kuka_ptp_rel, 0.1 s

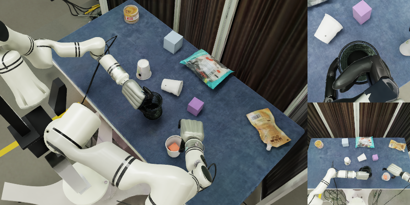R joints 19 -61 29 -80 -153 34 51, 324 -282 106, -38 36 -85, 68 74 2, 89, tips -34 78 130, -45 154 135, -44 80 83, -55 83 62, -71 78 52. L joints -39 -128 -82 -57 -114 63 -18, 354 -88 106, 43 -25 -87, -50 -87 0, 86, tips 32 77 130, 49 150 138, 49 78 90, 57 81 65, 73 79 54. Camera -39 -554 1080, 35 40 -85, 74 -67 -1

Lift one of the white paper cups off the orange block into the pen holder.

R: PTP_REL {A1 -0.89, A2 -0.14, A3 1.46, A4 -0.34, A5 -2.21, A6 -1.10, A7 1.53}
R: GRIP(85.7)
L: GRIP(75.2)
